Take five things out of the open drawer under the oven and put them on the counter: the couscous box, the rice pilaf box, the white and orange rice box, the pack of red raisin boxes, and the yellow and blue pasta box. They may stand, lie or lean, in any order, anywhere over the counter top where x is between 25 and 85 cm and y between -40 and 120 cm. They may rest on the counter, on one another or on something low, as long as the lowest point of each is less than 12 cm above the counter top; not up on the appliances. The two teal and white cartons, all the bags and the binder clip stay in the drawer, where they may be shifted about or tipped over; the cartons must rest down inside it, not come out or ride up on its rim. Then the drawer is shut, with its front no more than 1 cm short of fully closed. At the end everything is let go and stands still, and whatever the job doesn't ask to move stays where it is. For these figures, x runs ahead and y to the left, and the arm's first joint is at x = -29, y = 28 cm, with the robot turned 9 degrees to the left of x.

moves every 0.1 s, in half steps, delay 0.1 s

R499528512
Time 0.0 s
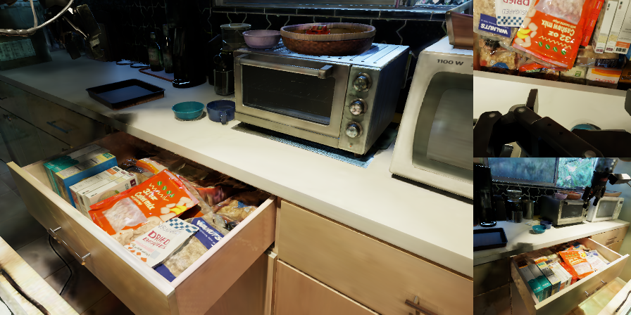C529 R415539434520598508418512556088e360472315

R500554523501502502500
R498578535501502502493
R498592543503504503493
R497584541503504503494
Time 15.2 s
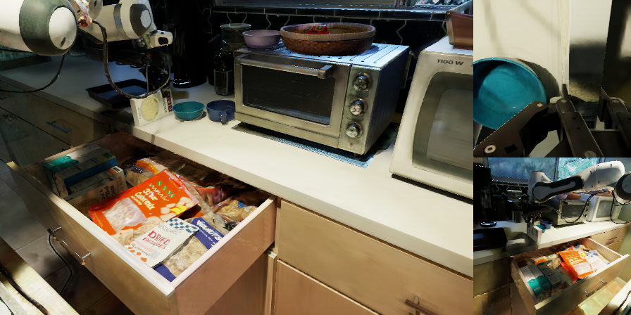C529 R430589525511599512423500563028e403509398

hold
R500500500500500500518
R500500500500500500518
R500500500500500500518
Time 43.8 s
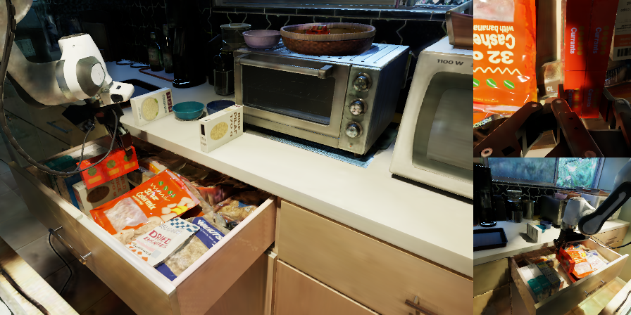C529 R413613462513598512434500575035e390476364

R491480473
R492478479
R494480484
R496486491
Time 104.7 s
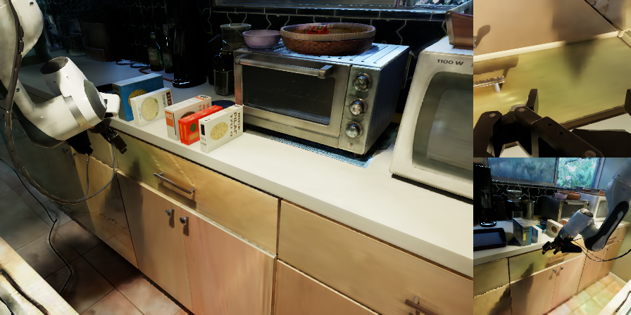C529 R398616480507587549426472561088e385482377

R501502504
R503500505
R503498505
R503498505
hold
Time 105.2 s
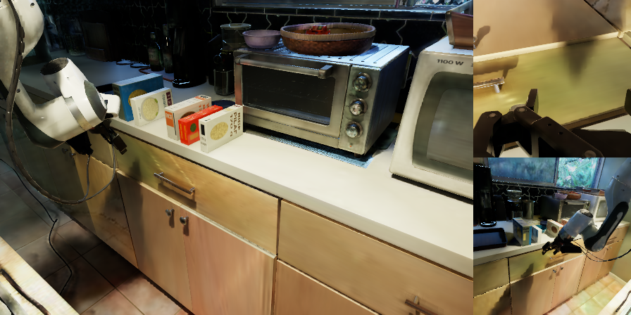C529 R398616480507587549426471561088e385482377

hold
hold
hold
hold
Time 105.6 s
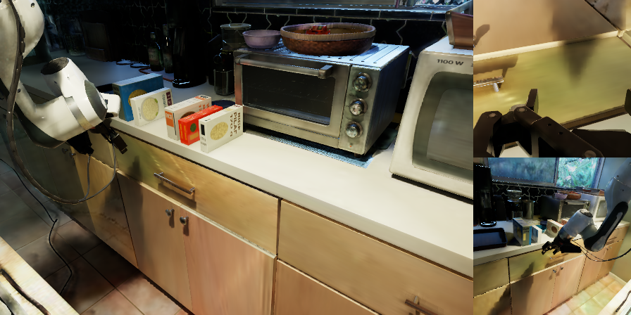C529 R399616480507587549426471561088e385482377

done
